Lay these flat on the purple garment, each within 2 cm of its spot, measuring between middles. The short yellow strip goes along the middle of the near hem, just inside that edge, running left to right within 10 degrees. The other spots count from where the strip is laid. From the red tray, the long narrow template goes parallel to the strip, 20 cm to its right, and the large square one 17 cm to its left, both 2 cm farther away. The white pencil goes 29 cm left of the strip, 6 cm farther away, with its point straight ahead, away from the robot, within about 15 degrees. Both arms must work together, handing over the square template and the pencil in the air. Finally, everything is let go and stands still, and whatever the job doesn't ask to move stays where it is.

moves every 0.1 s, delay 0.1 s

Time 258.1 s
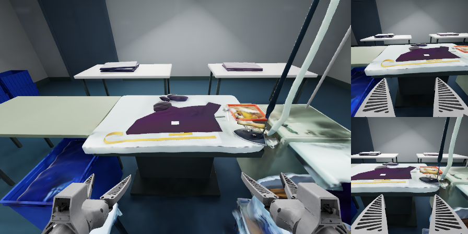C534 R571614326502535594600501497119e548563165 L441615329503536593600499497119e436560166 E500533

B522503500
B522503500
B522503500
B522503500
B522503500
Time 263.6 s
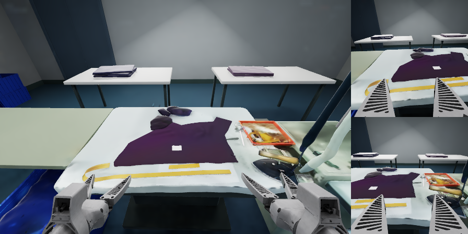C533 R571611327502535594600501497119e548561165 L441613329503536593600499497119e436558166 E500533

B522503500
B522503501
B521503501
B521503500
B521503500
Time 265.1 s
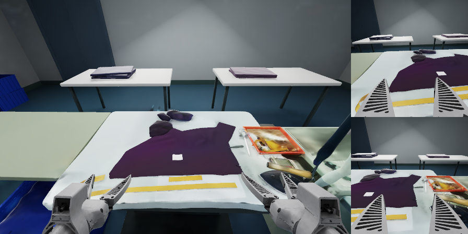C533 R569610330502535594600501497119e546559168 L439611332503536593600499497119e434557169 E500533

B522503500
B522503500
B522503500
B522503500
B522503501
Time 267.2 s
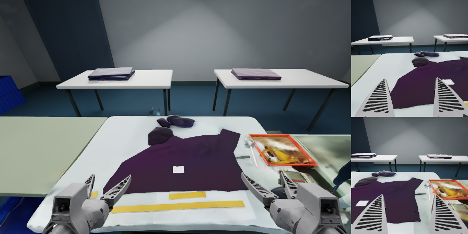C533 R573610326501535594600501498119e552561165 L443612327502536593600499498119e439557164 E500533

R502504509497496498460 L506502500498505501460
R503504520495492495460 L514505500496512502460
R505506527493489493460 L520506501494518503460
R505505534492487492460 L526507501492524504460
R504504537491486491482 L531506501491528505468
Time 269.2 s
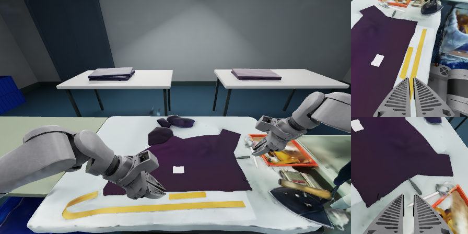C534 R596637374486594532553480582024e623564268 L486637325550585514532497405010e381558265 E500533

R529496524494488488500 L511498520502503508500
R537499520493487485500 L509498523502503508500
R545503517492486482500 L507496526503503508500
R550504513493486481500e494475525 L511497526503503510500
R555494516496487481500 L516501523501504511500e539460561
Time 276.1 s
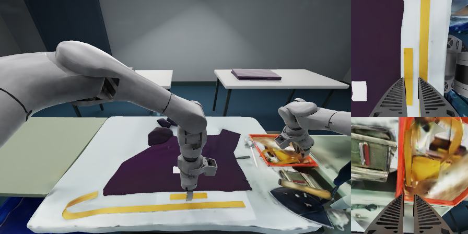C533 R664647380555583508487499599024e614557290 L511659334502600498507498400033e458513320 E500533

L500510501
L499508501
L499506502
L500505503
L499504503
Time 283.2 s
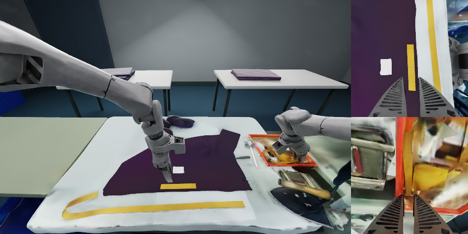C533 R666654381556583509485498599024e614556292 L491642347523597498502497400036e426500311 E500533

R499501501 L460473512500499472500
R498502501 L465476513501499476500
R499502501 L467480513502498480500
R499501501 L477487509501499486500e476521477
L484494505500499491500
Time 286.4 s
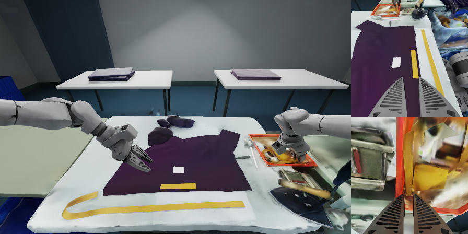C533 R666654381556583509486498599021e615554293 L470630352563578499501497400036e391511288 E500533

R501501500500500500495
R501501500500500500495
R501501499500500499495
R501501500500500499495
R501501500500500500495
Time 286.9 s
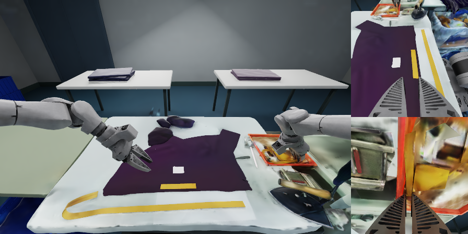C533 R665654381556583510486498599011e615554293 L470630352563578499501497400036e391511288 E500533

R501501499499500500495
R501501499499500500495
R501501500500500500495
R500501499500500500495
R500501499500500500508
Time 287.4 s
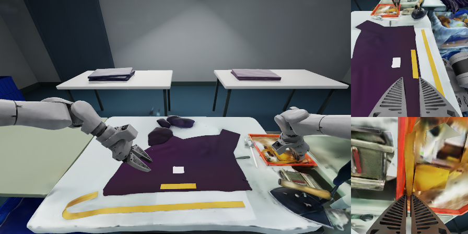C533 R666654381556583510485498599008e614554293 L470630352563578499501497400036e391511288 E500533

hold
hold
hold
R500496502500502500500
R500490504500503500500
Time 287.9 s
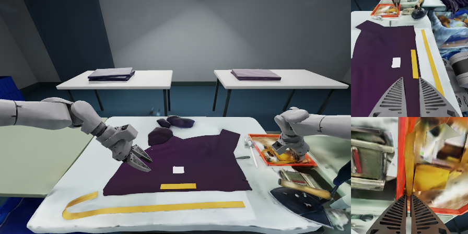C533 R666654381556583510485498599009e615553293 L470630352563578499501497400036e391511288 E500533

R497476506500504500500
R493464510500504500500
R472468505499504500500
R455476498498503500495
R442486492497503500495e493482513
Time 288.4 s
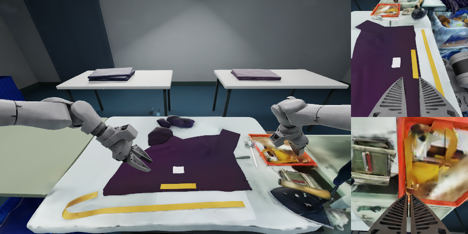C533 R659643380556583503492501600003e613549296 L470630352563578498501497400036e391511288 E500533

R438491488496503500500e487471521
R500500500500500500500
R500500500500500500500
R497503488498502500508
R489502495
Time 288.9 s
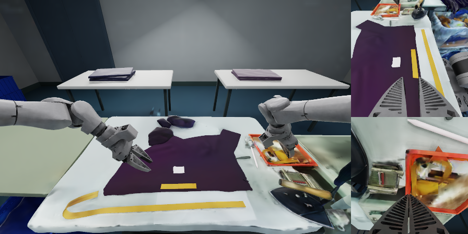C533 R646643375555583497495506600000e612543299 L471630352563578498501497400036e391511288 E500533

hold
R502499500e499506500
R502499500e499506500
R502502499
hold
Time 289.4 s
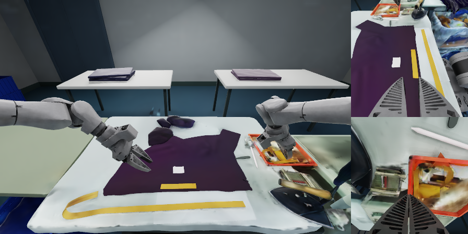C533 R644644374555583497495507600000e612544299 L470630352563578498501497400036e391511288 E500533

hold
hold
hold
hold
hold
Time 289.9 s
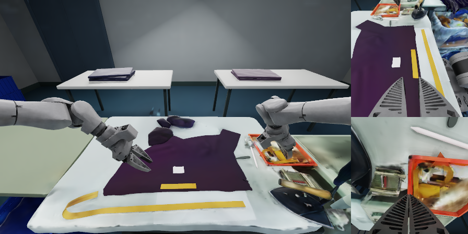C533 R644644374555583497495507600000e612544299 L470630352563578498501497400036e391511288 E500533

hold
R505501502500500501523
R511502503501500503523
R524506507502499506514
R534508510503499509500e509495493
R540509510503499510500e507498494
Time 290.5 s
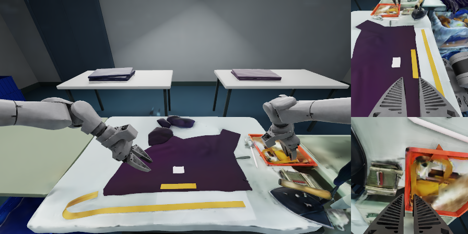C533 R650645376550587499494505600022e613544297 L470630352563578498501497400036e391511288 E500533

R541504514504498510500
R530504509503499508500
R520506502501499505500
R507504502
R500503502
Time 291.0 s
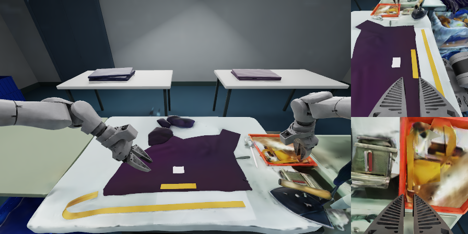C533 R665648380539592504491500600022e614546297 L470630352563578498501497400036e391511288 E500533

R497502503
R497501502
R498501502
R498500502
hold
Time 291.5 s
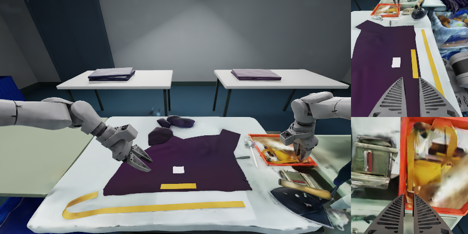C533 R665648380538592504491500600022e613547297 L470630352563578498501497400036e391511288 E500533

hold
hold
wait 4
R500505501
R500509501
R497514501
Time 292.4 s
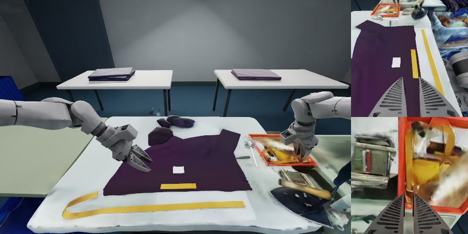C533 R665648381538592504491499600022e613547297 L470630352563578498501497400036e391511288 E500533

R496517501
R496514500
R497510499
R498507499
R498507499
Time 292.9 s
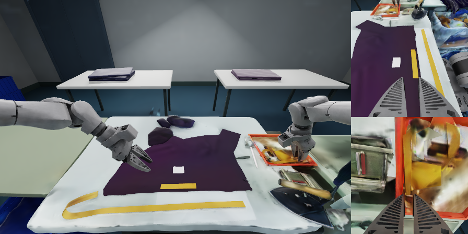C533 R665653381538592504491499600022e610551299 L470630352563578498501497400036e391511288 E500533

R497506499
R497506500
R498504500
R498504499e501499500
R498503499
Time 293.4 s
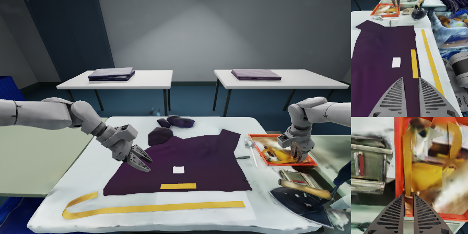C533 R665654381538592504491499600022e609552299 L470630352563578498501497400036e391511288 E500533

hold
R499502499
R499502499
R499502499
R499502499
R499502499
R499502499
hold
R500502499
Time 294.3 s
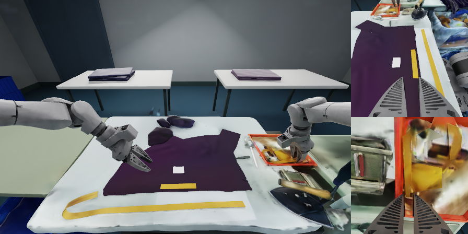C533 R664654382538592505491499600022e609551299 L470630352563578498501497400036e391511288 E500533

R500502499
R500502499
R500501498
R500501498500501500495
R500501499500501500495
R500501499500500501495
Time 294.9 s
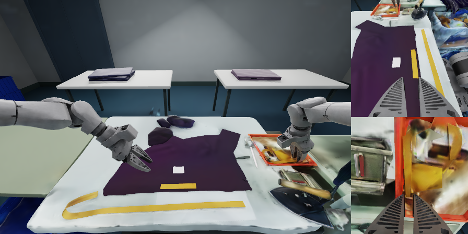C533 R664654381538592504491499600019e609551299 L470630352563578498501497400036e391511288 E500533

R500501499500500500495
R500501500500500500495
R500501501500500500495
R500501501500500500495
R500501500500500500495
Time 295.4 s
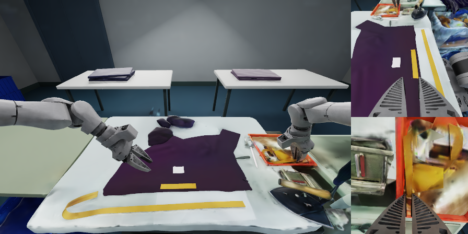C533 R664654381538592504491499600011e610550299 L470630352563578498501497400036e391511288 E500533

R500501500500500500495
R500501500500500500495
R500501500500500500495
R500501500500500500508
hold
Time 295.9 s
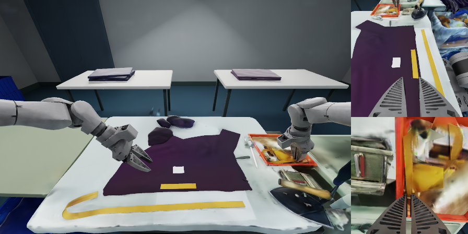C533 R664654381538592505491499600008e610550299 L470630352563578498501497400036e391511288 E500533

hold
hold
R500498501
R500496501
R500494500
R502492500
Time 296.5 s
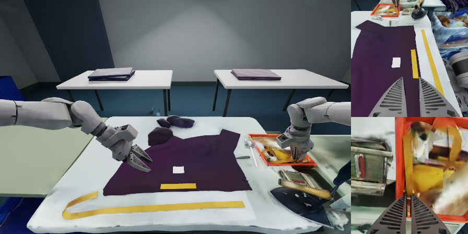C533 R663654381538593505491499600009e610550298 L470630352563578498501497400036e391511288 E500533

R504493501
R505496501
R504497500
R503498500
R503498500
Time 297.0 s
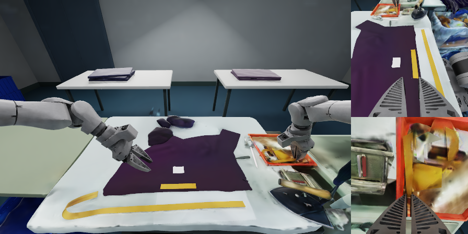C533 R663653381537593505491499600009e611549298 L470630352563578498501497400036e391511288 E500533

R504498500
R502499500
hold
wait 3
R500495500
R500490500
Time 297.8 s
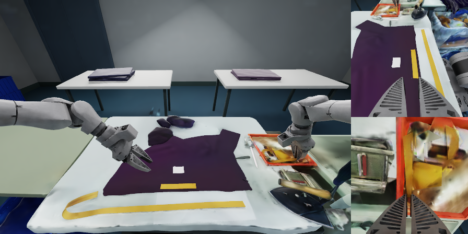C533 R664652381538592505491499600009e612548298 L470630352563578498501497400036e391511288 E500533

R497481501
R495475501
R483478500499501501500
R472484498499502501500
R459491496498503501500
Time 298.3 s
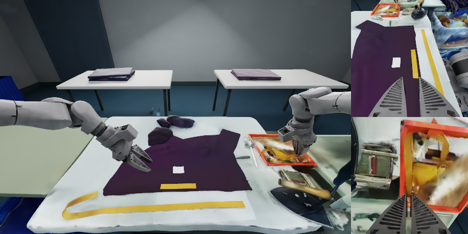C533 R660643380538592503492500600009e615542297 L470630352563578498501497400036e391511288 E500533

R451495494497503501500
R447498493497503501500
R446499492497503501500
R447500490498502501500e492486511
R447502489498502501500e491484512
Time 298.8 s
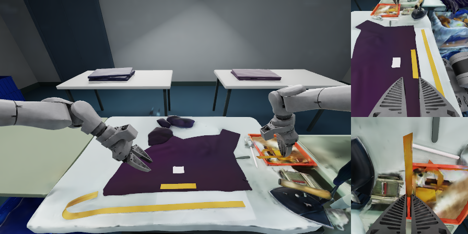C533 R637642375537593495498506600009e614537299 L470630352563578498501497400036e391511288 E500533

R447499492
R447502489
R449506483499500500500
R450507482e486491513
R449509481e484490514
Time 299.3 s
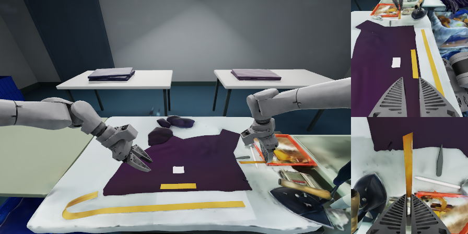C533 R612643367537593493501508600009e610533303 L470630352563578498501497400036e391511288 E500533

R451506484
R451507482
R450509480
R450511479
R451511479e474502515
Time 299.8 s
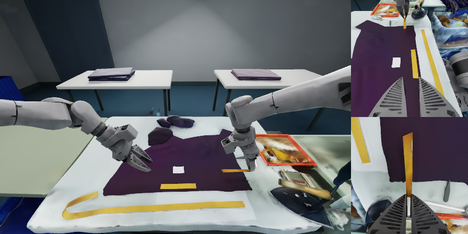C533 R589647358537593493501507600009e602532309 L471630352563578498501497400036e391511288 E500533

R459512482e475501514
R468510489
R477513493
R481518495
R488517497
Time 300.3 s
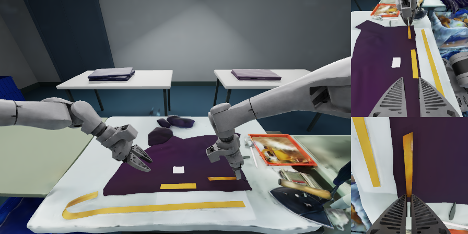C533 R573652352537593493500507600009e592534313 L471630352563578498501497400036e391511288 E500533

R491514498
R494511499e493501503
R495509499e494499503
R497504502
R497502501
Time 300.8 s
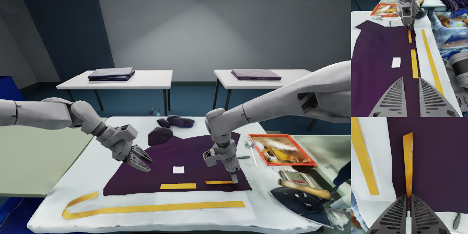C533 R571657351537593493500507600009e589537314 L471630352563578498501497400036e391511288 E500533

R498501500
R498501500
hold
hold
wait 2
R500501500500500500521
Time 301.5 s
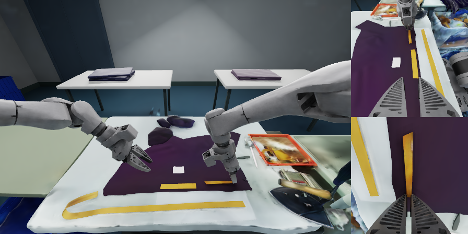C533 R570657351536593493500507600009e589537315 L471630352563578498501497400036e391511288 E500533

R500501500500500500521
R500501500500500500513
hold
hold
hold
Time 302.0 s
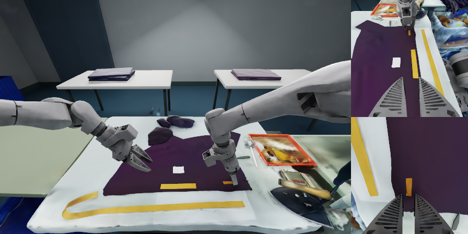C533 R570657351536593493500507600028e589536314 L471630352563578498501497400036e391511288 E500533

hold
R501495500
R502489500
R506475501
R510464502
R524464512501499500540
R537470520502498500540
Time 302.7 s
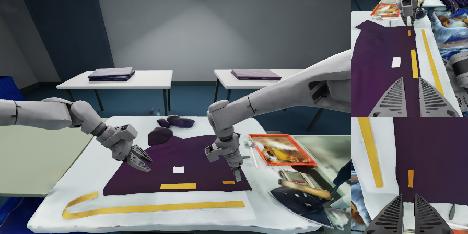C533 R573648351537593493499508600036e593530313 L470630352563578498501497400036e391511288 E500533

R549480528503496499532
R556488532503495499513e525480485
R559492533503495500506e525485484
R558490537504495500500
R559492535504495500500
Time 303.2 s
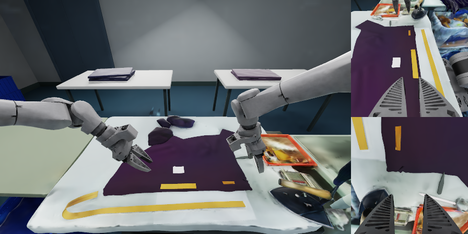C533 R600641364539592500491504600076e604520307 L471630352563578498501497400036e391511288 E500533

R560495533503496499500
R561499533503496499500
R561502532502497500500
R560509528501498500500
R560514527
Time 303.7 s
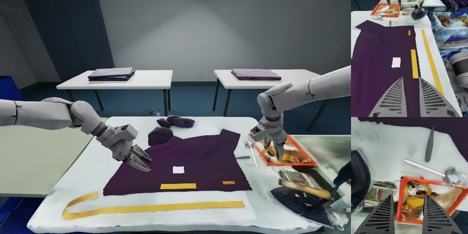C533 R629639381539592507484499599076e611523301 L471630352563578498501497400036e391511288 E500533

R551517521
R540516518
R525513511
R515510506
R504506503
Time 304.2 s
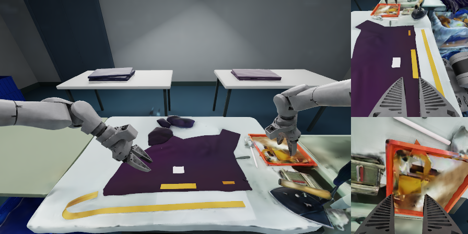C533 R651645390540591508484498599076e608536304 L470630352563578498501497400036e391511288 E500533

R500504500
R497503500
R497502500
R497501500
R498501501
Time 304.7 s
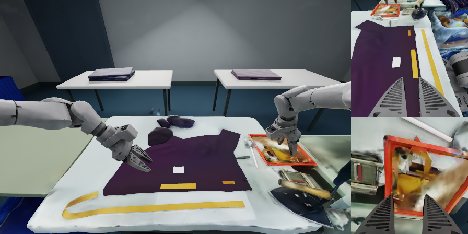C533 R652646391540591508484499599076e607539305 L470630352563578498501497400036e391511288 E500533

hold
hold
hold
hold
R499505500
R499509500500500498500
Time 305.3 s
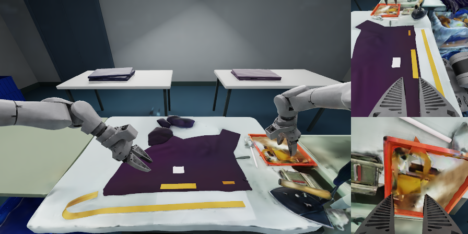C533 R652646391540592507484499599076e606540305 L470630352563578498501497400036e391511288 E500533

R499515500
R500519501501500497500
R502516500
R501512500
R502507501
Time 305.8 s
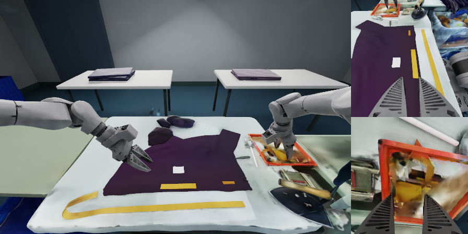C533 R651653391542590508484499599076e604543305 L470630352563578498501497400036e391511288 E500533

R501505501
R500504501
R500503502
R501502502
R500502501
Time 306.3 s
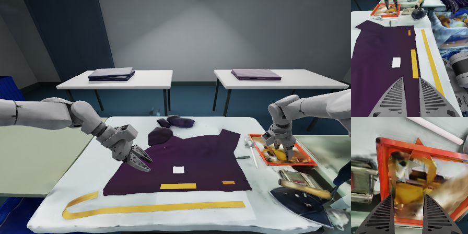C533 R651654391543590508484499599076e603545305 L470630352563578498501497400036e391511288 E500533

hold
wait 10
R500501501500500500495
R500501501500500500495
R500502501500500500495
R500502501500500500495
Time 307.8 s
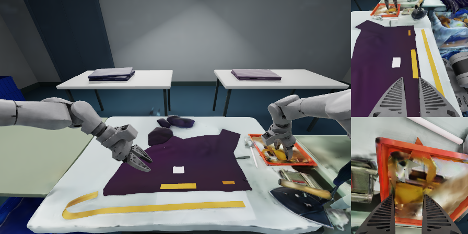C533 R651654391543590508484499599072e603546305 L470630352563578498501497400036e391511288 E500533

R500502500500500500495
R499502500500499500495
R499502500500499500495
R499502501500500500495
R500502501500500500495
